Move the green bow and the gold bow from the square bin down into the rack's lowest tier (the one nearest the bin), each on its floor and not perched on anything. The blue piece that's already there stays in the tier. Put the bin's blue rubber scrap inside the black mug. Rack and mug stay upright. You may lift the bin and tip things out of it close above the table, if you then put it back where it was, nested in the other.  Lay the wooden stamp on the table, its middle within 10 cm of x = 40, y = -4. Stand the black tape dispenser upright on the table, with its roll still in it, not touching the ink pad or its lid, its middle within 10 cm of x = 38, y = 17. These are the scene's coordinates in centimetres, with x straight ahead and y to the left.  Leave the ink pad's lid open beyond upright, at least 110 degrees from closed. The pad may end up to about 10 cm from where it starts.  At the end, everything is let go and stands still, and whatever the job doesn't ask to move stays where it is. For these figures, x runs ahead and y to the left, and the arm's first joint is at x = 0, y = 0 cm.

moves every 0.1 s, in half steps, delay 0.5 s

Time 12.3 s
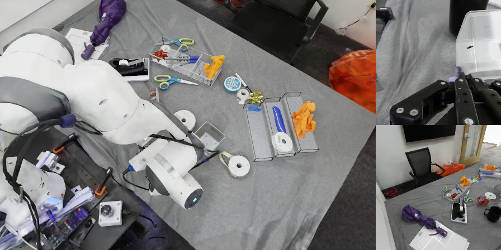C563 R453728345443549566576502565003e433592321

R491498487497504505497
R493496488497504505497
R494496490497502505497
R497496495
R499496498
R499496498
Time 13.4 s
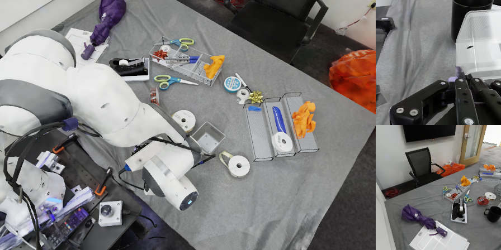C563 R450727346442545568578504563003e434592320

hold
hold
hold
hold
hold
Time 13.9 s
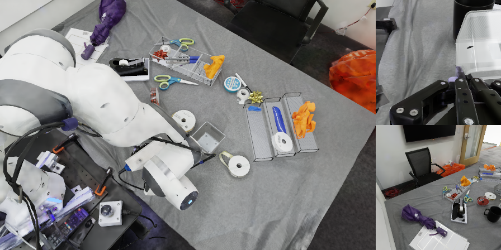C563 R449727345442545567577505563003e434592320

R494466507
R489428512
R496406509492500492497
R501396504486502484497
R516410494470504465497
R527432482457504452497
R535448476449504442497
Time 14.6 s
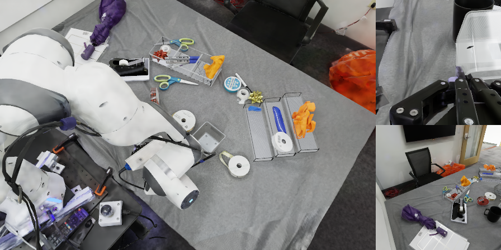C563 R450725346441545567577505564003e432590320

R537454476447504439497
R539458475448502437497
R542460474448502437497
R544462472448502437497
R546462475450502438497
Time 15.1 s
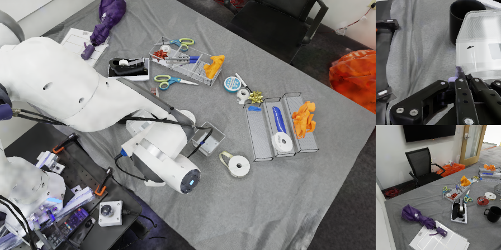C563 R455712344448563557576505565003e415577315

R545462476450502438497
R548464475450500438497
R550466474450500438497
R553468470452498438497
R562472483451498440497
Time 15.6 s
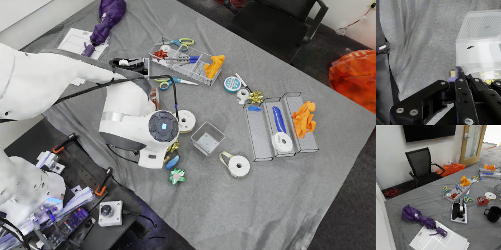C563 R465705338477594525576501564003e391566304

R572476494453498443497
R592484521454496445497
R611492541453496449497
R633502563452498453497
R649514581454498455497
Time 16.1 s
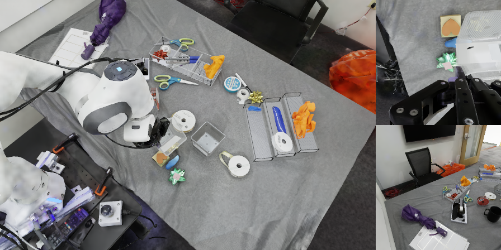C563 R476697332517598488575495566003e380564300

R637536585460498463497
R621558583464498470497
R579586562475498483497
R545604542484498496497
R521604524493498504497
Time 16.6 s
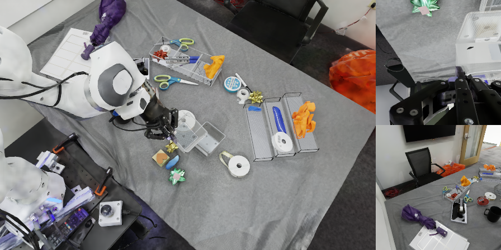C563 R493690334552575460571488569003e386566308

R507592514496498507497
R502566509496498507497
R500544508496496507497
R498532510496496507497
R496526509497496505497
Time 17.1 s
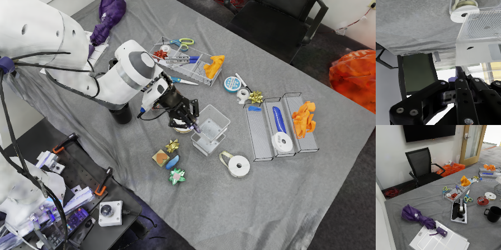C563 R510696344564556448569487571003e407573321

R492524508496496507497
R492526506496498507497
R492524506496498507497
R495518503497498505497
R498510501
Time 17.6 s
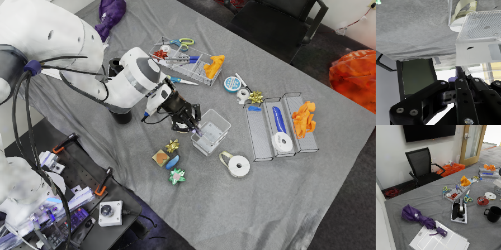C563 R512703344564556448569487571003e413577325

hold
hold
R500496498
hold
R496498499
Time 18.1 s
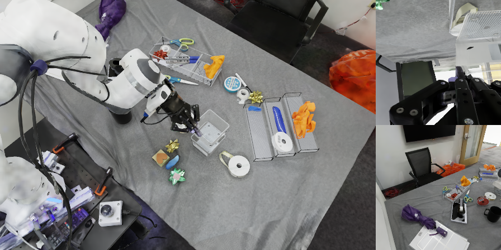C563 R511706345564557448569489572003e414578326

R496498499
R496498499
R496498499
R496498499
hold
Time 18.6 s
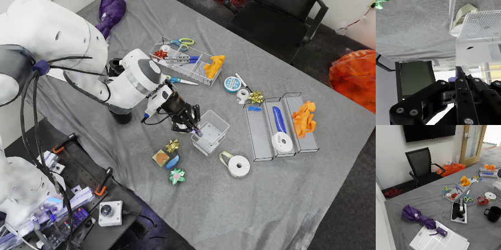C563 R511706345564557448568490572003e414578326

R498508500
R498518500
R498526500
R498536500
R500546500
R501554502
R505556503
R511554507
R513550505
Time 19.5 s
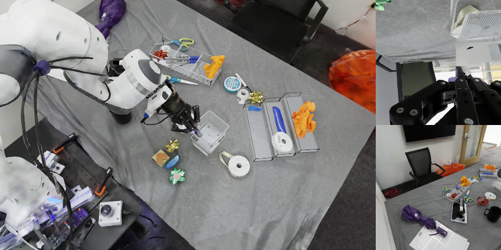C563 R511707345563557448568491572003e415579326

R513538505
R513532505503498495497
R513530507503498495497
R513530507503498495497
R513532507503498495497
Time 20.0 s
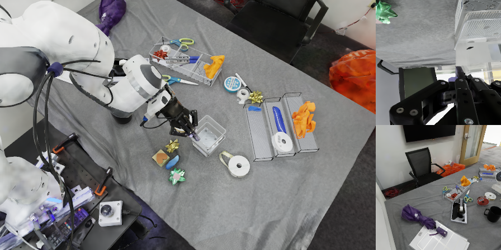C563 R509714344562558447569492572003e418582328

R513532507503498495497
R511530505503498495497
R511524505503498495497
R511518507503498495497
R511514507503498495497
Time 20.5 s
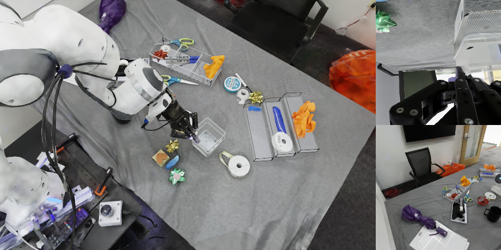C563 R509718344562558446569493572003e420584330

R511512507503498495497
R507512504
R505510503
R503506503
hold
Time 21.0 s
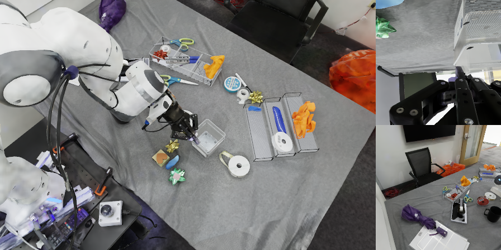C563 R510721344562558446569492572003e422586331

hold
hold
hold
hold
R498498500500500502525
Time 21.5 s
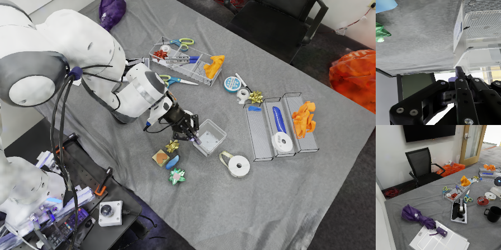C563 R511723345563557447569490572003e423587332

R498498500500500502525
R498498500500500502523
R498498500500500502514
R497498497500500502505
R497498497
hold
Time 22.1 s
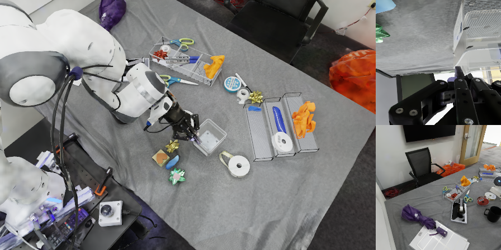C563 R511723345564557448569490572009e423587332

hold
hold
hold
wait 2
R491476504
R485452509
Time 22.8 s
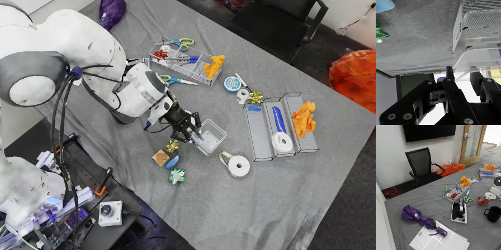C563 R511723345564557448568490572028e423587332

R475416516
R465386522
R449398506506488516540
R438422484512478532540
R427460455520466551540
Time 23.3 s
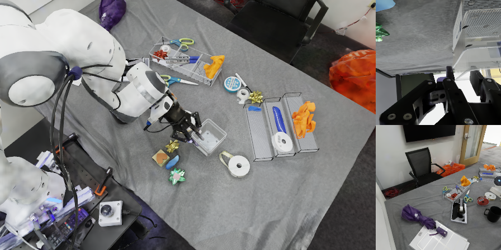C563 R511722345563557448569490572028e422586331

R424488427523460562539
R423502414526458569530
R427508422523462562521
R441508441519468548513
R445510455516470541500
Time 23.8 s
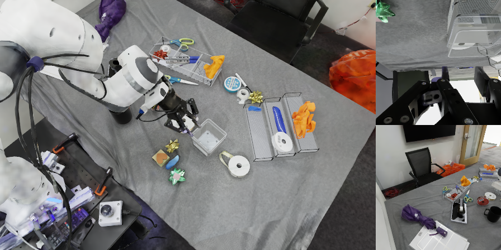C563 R506708350560566455564494576044e411577325

R451512465513474536500
R453514465511474538500
R456512464511476536500
R453514457513474538500
R452514461511474536500
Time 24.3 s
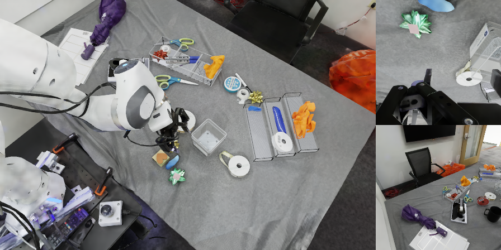C563 R495707337538590479545502589078e400569311

R442516454513470547500
R447514466509476539500
R462508480505484528500
R479504493502492517500
R484502498499496512500
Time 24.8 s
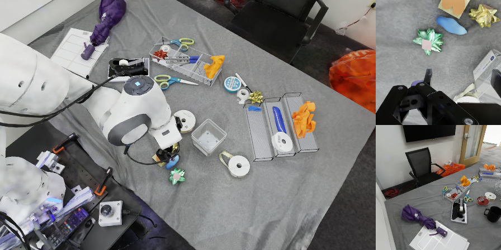C563 R489709332519598494530500595078e397568308

R486502498499498510500
R488502499499500510500
R488502499499500510500
R492502500498502508500
R496502501
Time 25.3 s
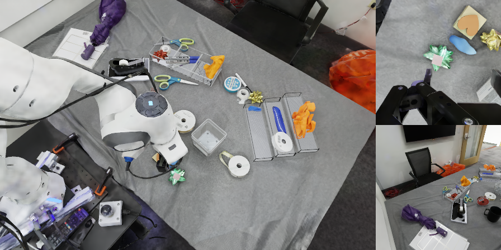C563 R484711326504600501518499598078e397567307

hold
hold
hold
hold
hold
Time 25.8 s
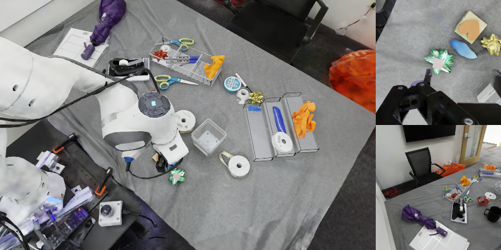C563 R483710326501600501518499598078e397567307

hold
hold
hold
hold
hold
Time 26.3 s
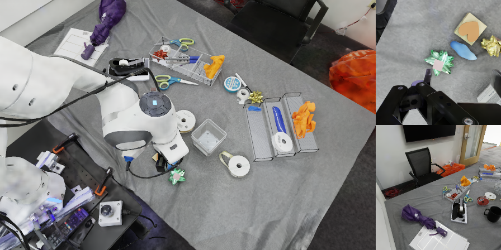C563 R482710326500600500518500598078e397567307

hold
hold
hold
hold
R509526488500506500508
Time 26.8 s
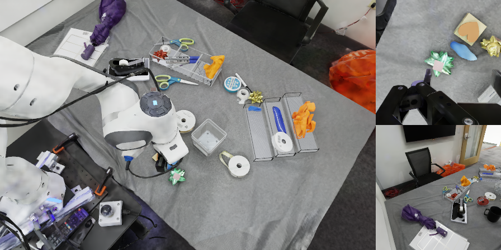C563 R482711327500600500519500598078e397567307

R518552478500512500508
R527572468500518498506
R532588463500520498500
R535596459500522500500
R534592463500522500500
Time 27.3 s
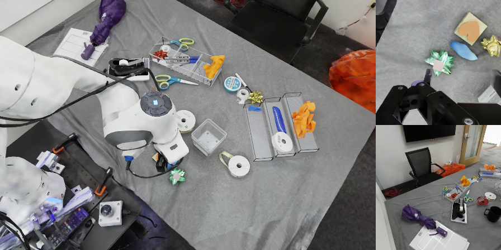C563 R482711326500600500519500598079e398568307

R529590474500516500500
R522582485500512498500
R516574494502508499500
R513552497
R511542499
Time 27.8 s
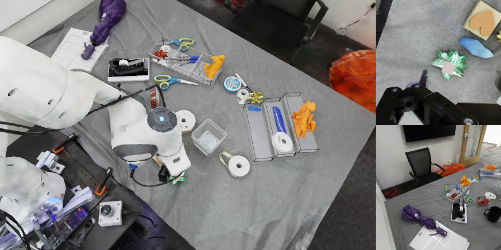C563 R485723321499600500529500596087e409572308

R511532499
R508528500
R506526500
R504524499
R504522499
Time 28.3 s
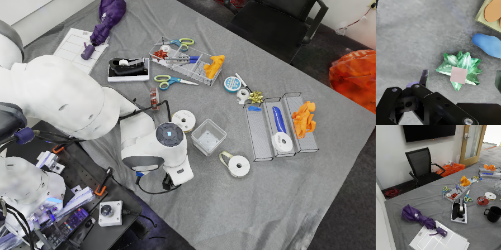C563 R488737318498600499534501594087e421579310

R504522499
R506522500
R506516500
R506510500
R504504499
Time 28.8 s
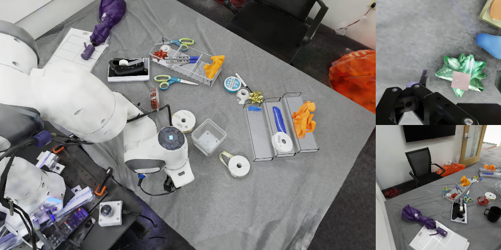C563 R488742318498600499535501594087e426583311

R504500499
hold
hold
hold
hold
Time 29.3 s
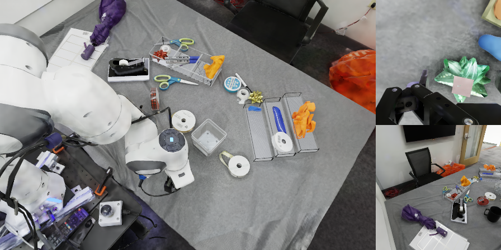C563 R488745318498600499535501594087e428585311

hold
hold
hold
hold
hold
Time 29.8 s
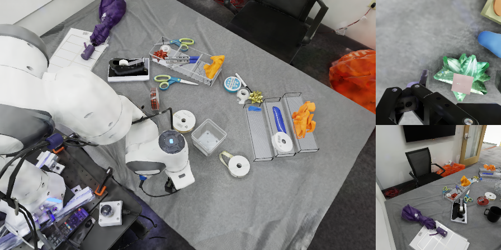C563 R489745318500600500535500594087e428585311

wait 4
R500498500500500500460
R500498500500500500460
R500498500500500500460
R500498500500500500460
R500498500500500500460
R500498500500500500460
R500498500500500500460
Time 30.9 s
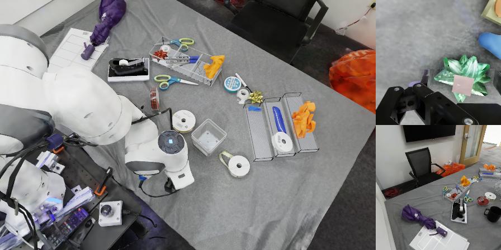C563 R489745318500600500535500594079e428585311

R500498500500500500460
hold
hold
hold
hold
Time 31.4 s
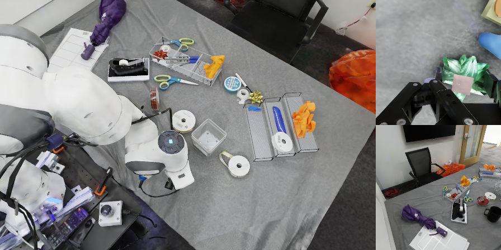C563 R489745318500600500535500594055e428584311

R501452502
R503404503
R524364519499496498490
R539340533497492495490
R563336551496486493490
R581344564494484492490
R599366573492484492490
R613384576491484494490
R626414582490484491490
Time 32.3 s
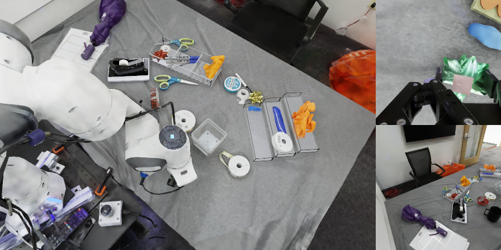C563 R493735320502600501534498594055e422580310

R637438585490482491490
R650470592490482489490
R663498597490480489490
R666526600490480489490
R669546599488478489490
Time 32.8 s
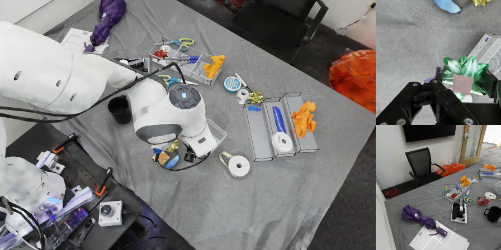C563 R509707333510600502523496597055e411573311

R663568595490478491490
R658580592490480491490
R649598586490482491490
R642610584492484492490
R636620582492484492490
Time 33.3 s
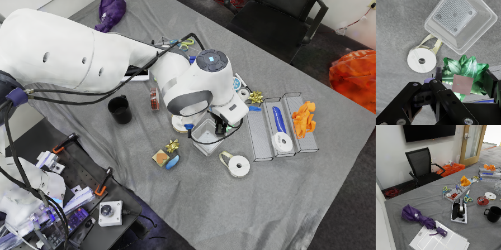C563 R533697351520598502510495599055e420580317

R634624582492484492490
R600594561491488494490
R570564543493492496490
R541536525492494498490
R523514514492496500490
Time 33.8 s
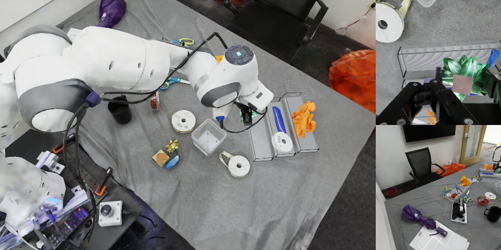C563 R556709366526597504500496600055e437599326

R514508512492496500490
R506508508492496500490
R506510508494498499490
R505508505
R506504501
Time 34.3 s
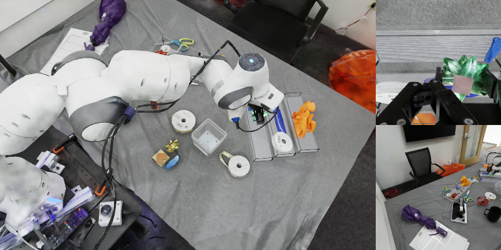C563 R570722374529596505495497600055e447620331

R504500499
R503496497
R501496496
R499496498
R496498499
